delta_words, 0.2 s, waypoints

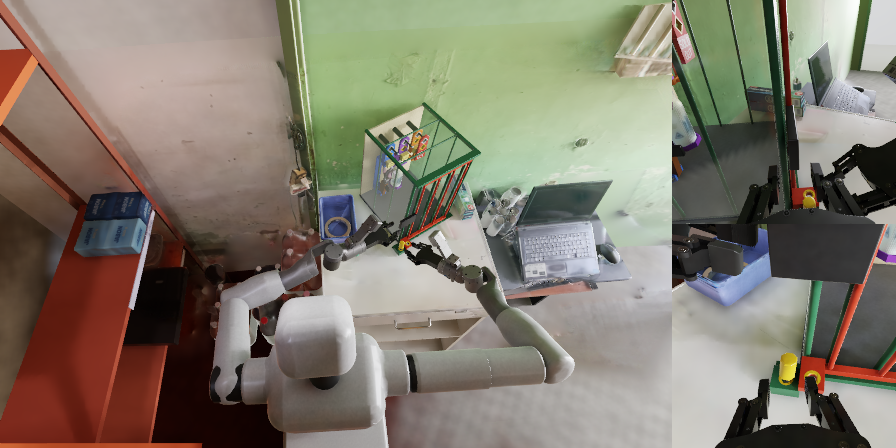R 260 1166 607, -63 42 66, 72 0 69, 33. L 189 1068 635, 84 17 52, 52 0 -85, 31. Camera 1241, -1 85 52, 100 1 0

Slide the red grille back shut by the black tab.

R down 1 near 1 tipaway 0 close 1 L right 10 away 4 tipaway 0 close 1
